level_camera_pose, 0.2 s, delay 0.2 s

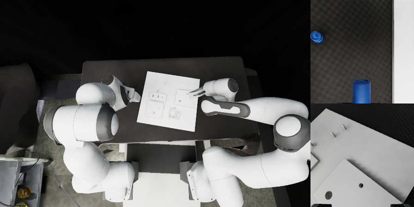R 260 1053 444, -42 87 27, 84 26 48, 52. L -182 1095 395, 22 97 -4, 96 -22 -17, 14. Camera 1173, 0 95 32, 100 0 0
R565763361458587527584526548052 L454774349522597496596478483014

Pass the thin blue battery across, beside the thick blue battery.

R579766368481596519597516516052 L448786347501600500598499483000
